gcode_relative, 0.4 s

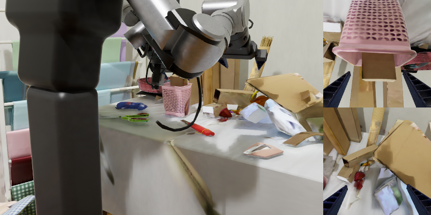R 446 -321 211, 81 21 -56, 25 -97 0, 103. L 457 -42 143, 72 5 -70, -12 99 -5, 95. Camera -682 -868 350, 76 61 -22, 62 -78 0

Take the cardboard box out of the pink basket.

T2 G91 G1 X12.9 Y3.6 Z-0.3 A-1.5 B-0.4 C1.7 S49.3
